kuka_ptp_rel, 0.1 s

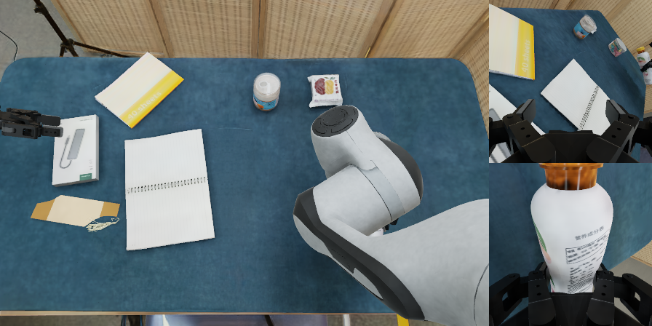R joints -3 6 12 -140 -29 123 -1, 400 -266 112, -25 -43 -87, -17 -86 48, 46. L joints 4 37 39 -102 -68 84 54, 554 429 166, 21 -82 -54, -58 -55 61, 85. Camera 234 -14 824, 37 3 -93, 7 -100 -1

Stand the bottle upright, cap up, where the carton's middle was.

R: PTP_REL {A1 -0.01, A2 -0.27, A3 -0.17, A4 -0.31, A5 -1.26, A6 -0.03, A7 2.13}
R: GRIP(29.9)
L: PTP_REL {A1 -1.07, A2 -1.24, A3 -0.04, A4 -1.56, A5 0.00, A6 1.30, A7 0.93}
L: GRIP(84.6)
